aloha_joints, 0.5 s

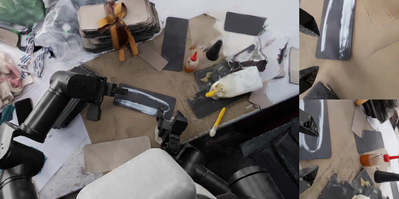R joints 25 -21 34 -118 -39 -2 -62, 324 -181 42, 71 -30 -63, -51 -84 -17, 65. L joints -57 23 -66 -72 -87 -64 -29, 477 26 42, 15 -29 -95, 51 84 -17, 65. Camera 174 -42 1023, 22 -6 -97, -26 -96 0
[-0.995, 0.399, -1.147, -1.249, -1.527, -1.114, -0.509, 0.71, 0.430, -0.361, 0.602, -2.054, -0.675, -0.029, -1.086, 0.70]

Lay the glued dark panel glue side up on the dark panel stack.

[-0.991, 0.375, -1.175, -1.210, -1.572, -1.090, -0.456, 0.70, 0.401, -0.342, 0.622, -1.977, -0.673, -0.076, -1.072, 0.70]
